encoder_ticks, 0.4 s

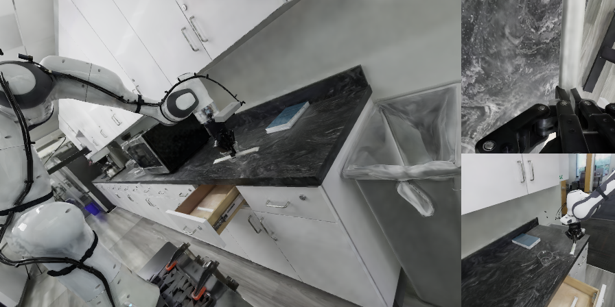R joints 22 17 -20 -121 7 134 -109, 567 23 104, -3 -1 -100, -96 -27 3, 8. Camera 120 -692 382, 50 81 -30, 62 -58 -53
2297,2241,1822,671,2130,3576,809,8

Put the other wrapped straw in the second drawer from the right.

2355,2191,1841,580,2112,3641,918,7
